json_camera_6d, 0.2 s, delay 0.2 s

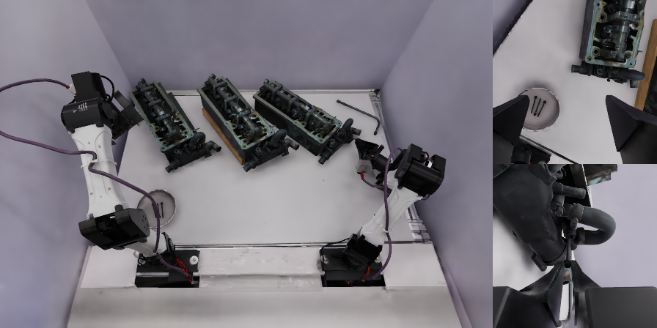R 439 -84 1069, -73 -58 37, 16 -67 -73, 9. L -365 -97 807, -26 -8 96, 75 -65 14, 86. Camera 963, -1 -49 -87
{"right": {"position": [0.439, -0.084, 1.069], "rotation": [-0.670, 0.468, -0.577, 0.159, -0.669, -0.726], "gripper": 0.009}, "left": {"position": [-0.365, -0.097, 0.807], "rotation": [-0.613, -0.757, -0.228, 0.747, -0.649, 0.145], "gripper": 0.086}}

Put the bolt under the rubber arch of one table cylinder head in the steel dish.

{"right": {"position": [0.451, -0.078, 1.027], "rotation": [-0.641, 0.357, -0.680, 0.271, -0.723, -0.635], "gripper": 0.000}, "left": {"position": [-0.365, -0.097, 0.807], "rotation": [-0.613, -0.757, -0.228, 0.747, -0.648, 0.145], "gripper": 0.086}}
